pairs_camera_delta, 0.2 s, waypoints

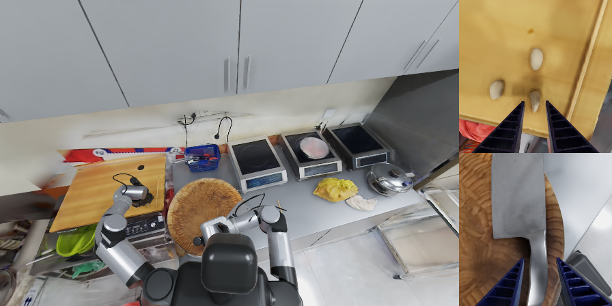R -7 450 1022, 28 30 91, 79 47 -40, 45. L -533 326 1187, -15 41 90, 89 -33 30, 30. Camera 1239, 1 -66 -75

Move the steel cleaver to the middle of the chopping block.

R: position x=-9 y=+11 z=-2 rotation rx=-0.4 ry=+0.2 rz=+0.0 grip=+1 | L: position x=-1 y=-26 z=-32 rotation rx=+0.0 ry=+0.0 rz=+0.1 grip=+1
